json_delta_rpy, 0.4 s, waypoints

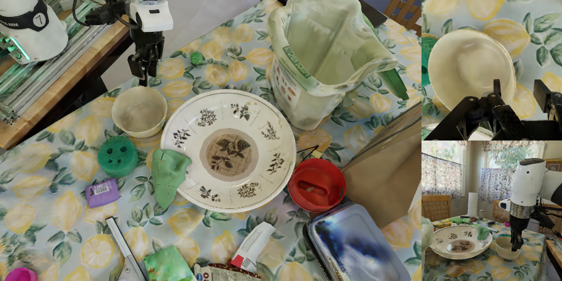R 371 18 98, 2 -31 -95, -13 94 -31, 44. Camera 748 -330 702, -21 39 -89, 88 48 0

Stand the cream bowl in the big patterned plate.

{"arm": {"position": {"x": 6.7, "y": -13.8, "z": -50.6}, "rotation": {"roll": 1.0, "pitch": -2.0, "yaw": -0.6}, "grip": 0.51}}
